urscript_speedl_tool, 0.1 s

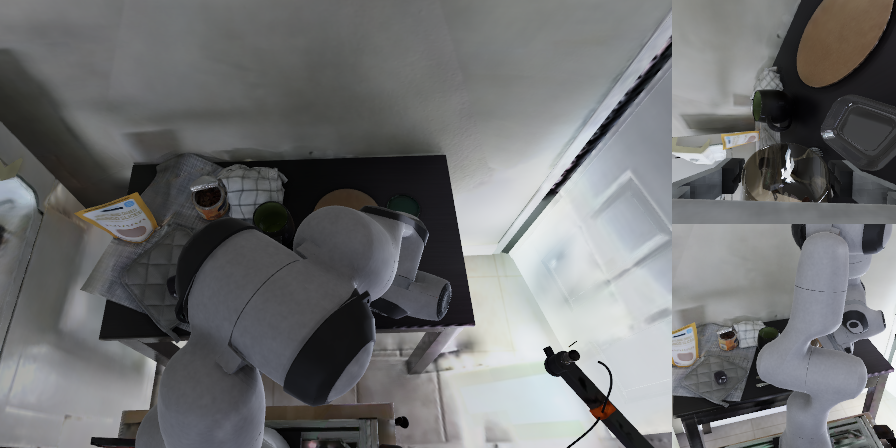R -14 965 380, -73 54 42, 47 84 -25, 72. Camera 1105, 0 89 46, 100 0 0

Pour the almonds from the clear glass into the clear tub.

speedl(in_tool([0.035, 0.046, 0.039, -0.04, 0.03, 0.92]), a=5)
rq_move(55)
